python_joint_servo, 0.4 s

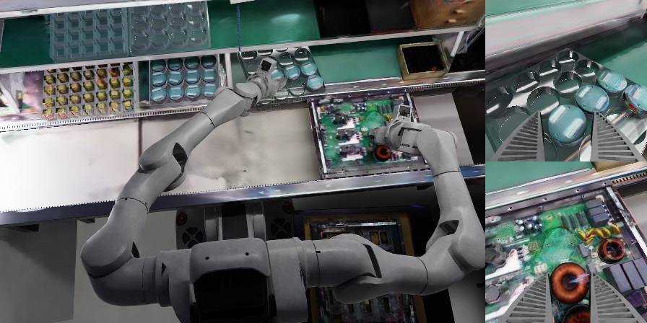R joints -96 -68 22 -98 101 -58 -35, 438 -550 27, 40 -13 -91, -31 -95 0, 58. L joints 14 -4 71 -48 -63 32 17, 704 -201 49, 62 -41 -67, -55 -83 0, 76. Camera -28 -30 1252, 32 -2 -95, -10 -100 -2
right.servo_j([-1.667, -1.193, 0.390, -1.713, 1.766, -1.016, -0.605])
right.gripper.move(0.058)
left.servo_j([0.241, -0.071, 1.235, -0.832, -1.094, 0.565, 0.304])
left.gripper.move(0.076)

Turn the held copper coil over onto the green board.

right.servo_j([-1.666, -1.188, 0.379, -1.712, 1.751, -1.010, -0.596])
right.gripper.move(0.052)
left.servo_j([0.241, -0.073, 1.243, -0.815, -1.086, 0.555, 0.282])
left.gripper.move(0.077)
